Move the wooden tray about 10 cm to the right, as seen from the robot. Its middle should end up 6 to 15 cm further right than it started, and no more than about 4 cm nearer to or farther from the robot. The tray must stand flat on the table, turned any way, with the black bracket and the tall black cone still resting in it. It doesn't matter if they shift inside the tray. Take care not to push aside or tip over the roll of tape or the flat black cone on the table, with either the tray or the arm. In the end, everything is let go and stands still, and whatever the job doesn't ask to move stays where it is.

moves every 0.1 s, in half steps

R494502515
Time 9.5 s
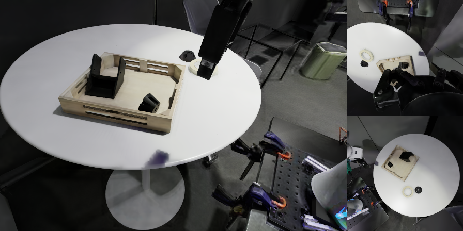C543 R521540323491599514458509410084e644458290

R488506530498498499500
R475510557498496499495
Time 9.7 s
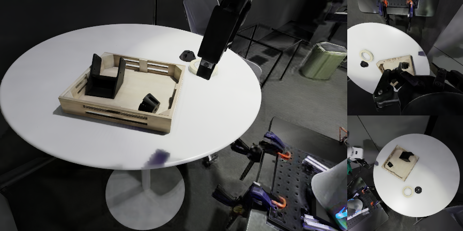C543 R521540323491599514458509410084e643458290

R463514580497492497495
R462512582499492497500
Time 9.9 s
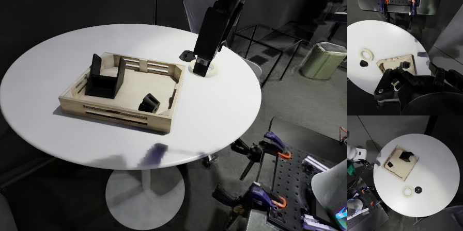C543 R520542327491599513459508409079e641457292

R455512588497492497496
R452512591497490497500
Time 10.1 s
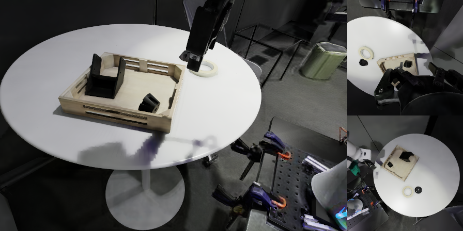C543 R517543334492599511460507409077e636456294

R448512595498490495500
R457508579500490496500
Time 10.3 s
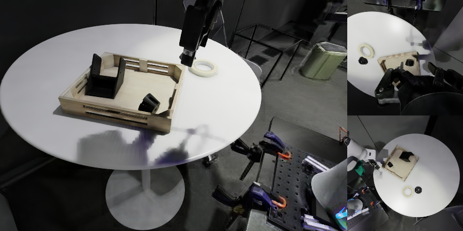C543 R515544338492599510462507408075e633455296

R454510581499490497495
R452512584499490497495
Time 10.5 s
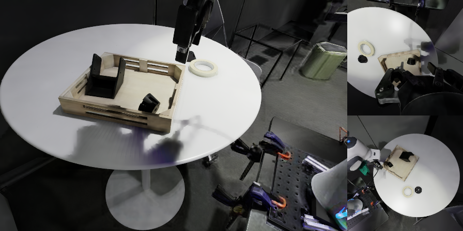C543 R513546343493599509463506407074e628455299

R450512594499490497500
R458510580501492498500
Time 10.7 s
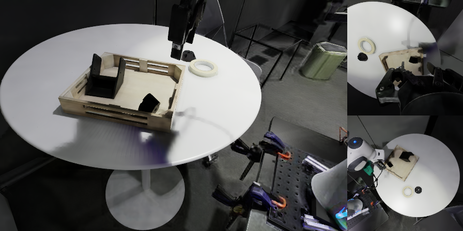C543 R509547350493599508465505407070e623454302

R457512584499492497495
R455516588500490496495
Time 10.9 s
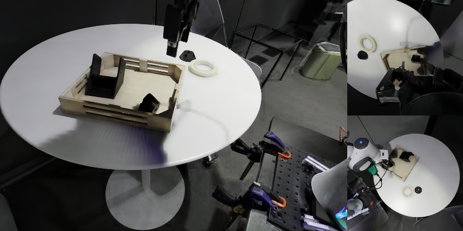C543 R507549355494600507466505406067e619454305

R452516597500490496500
R458514582500490496500
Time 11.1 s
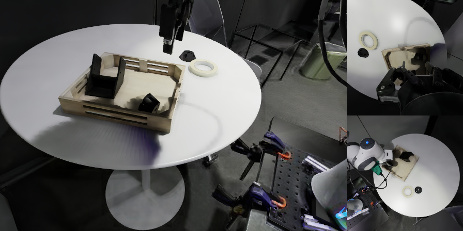C543 R505550359494600507467505406065e616455307

R457516584499490497500
R456518586499490497500
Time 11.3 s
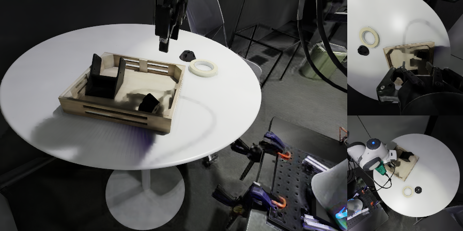C543 R503551364495600506469504405065e611456310

R453520593499490497500
R461516579499492497500
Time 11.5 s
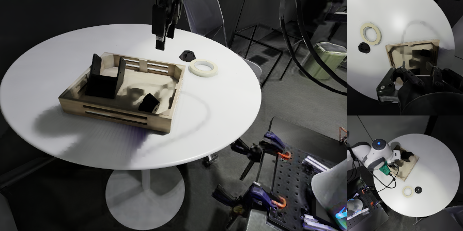C543 R500553371495600505471504404065e606457314

R458520582499492497491
R457524584497490497491
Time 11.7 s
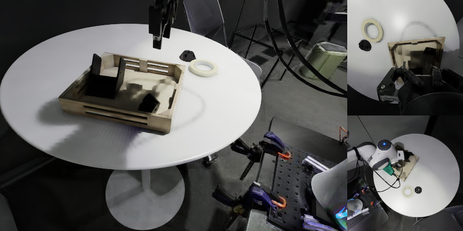C543 R498555376496600505472504404059e602458317

R454526591497490497494
R462522577497492497500
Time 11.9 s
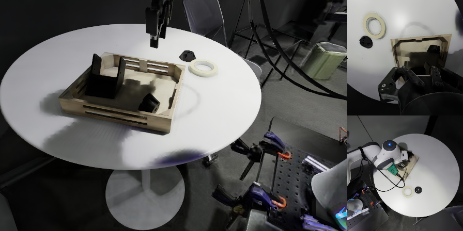C543 R495557382496600505474504404056e598460320

R462526577496492494496
R462530577494490493500
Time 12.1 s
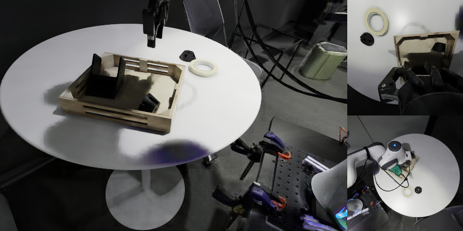C543 R493560387497600504475503403054e594463324

R461532579494490493500
R467526571493492495500
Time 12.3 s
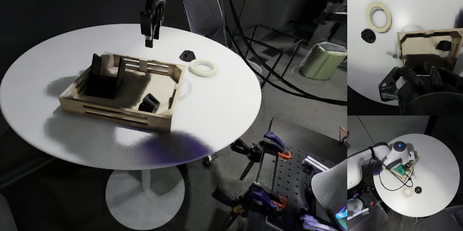C543 R491562391498600504477503403051e591465326

R470528563495492496500
R472524551494492498500
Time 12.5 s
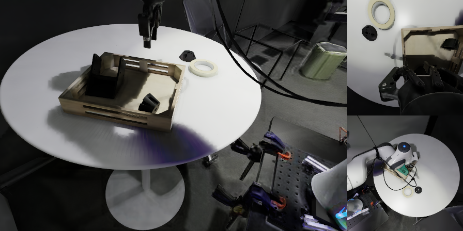C543 R489565397498600503478503402051e587468330

R475522544494494498500
R480518537494494498500
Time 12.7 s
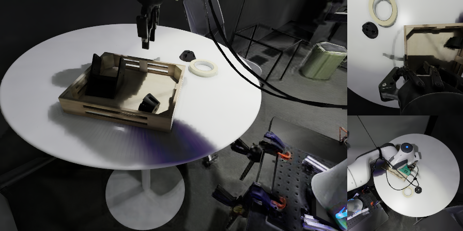C543 R487567399499600503480503402051e585470332

R483514532494494498500
R488508525494496498500
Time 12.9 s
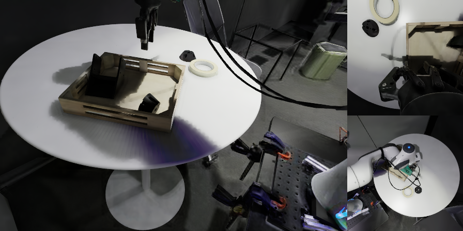C543 R487569401499600503480502402051e583471334

R489506521494496498495
R491504518494496498495
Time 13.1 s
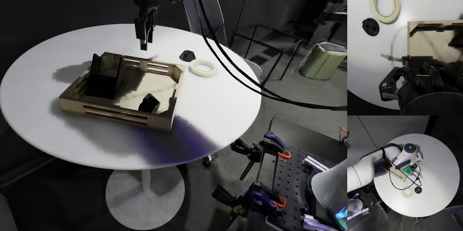C543 R486570402499600502481502402048e582473335

R492506518494496498500
R492508518494496498500
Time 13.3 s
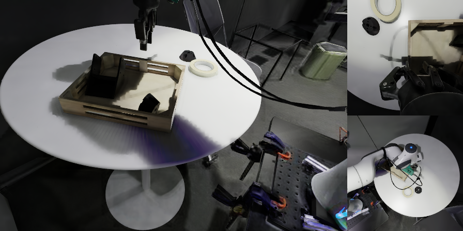C543 R485570403500600502481502402046e581474336

R492508518494496498500
R494506515
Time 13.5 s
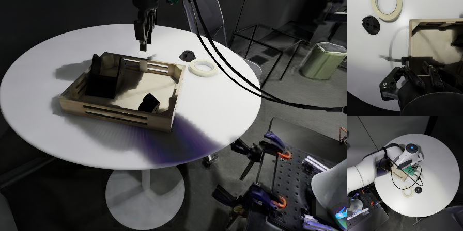C543 R485571404500600502482502402046e580475336

R495500511
R499498508
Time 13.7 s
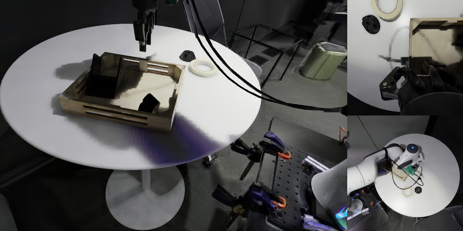C543 R484572405500600502482502402046e580475337

R500494506
R500494504
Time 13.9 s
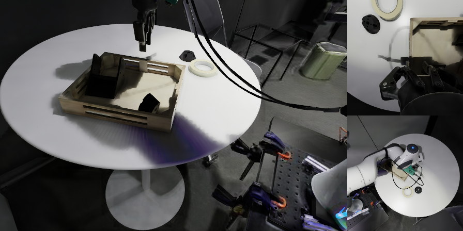C543 R484572405500600502482502402046e580476337

R500494504
R500496504
